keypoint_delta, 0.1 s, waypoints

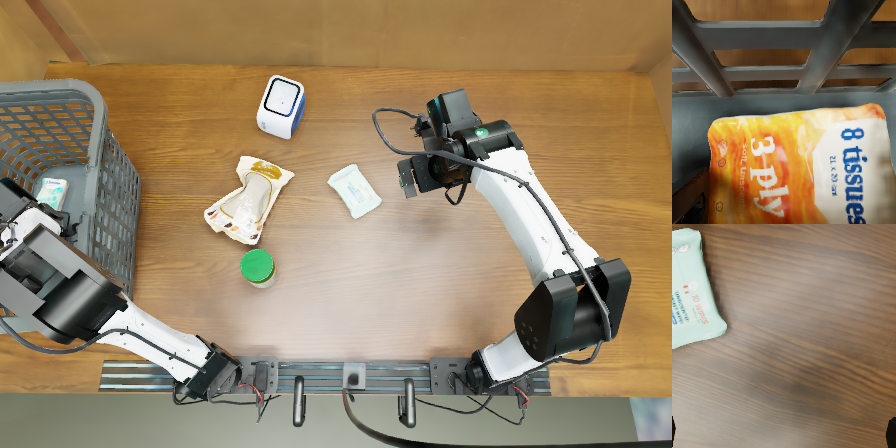R 190 745 359, -7 96 27, 96 -1 27, 96. L -606 868 251, -52 85 5, -5 -9 100, 74. Camera 914, 1 94 33, 100 -1 0

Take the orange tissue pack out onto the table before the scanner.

R500500500496501500505501501 L502487501504503489502502517
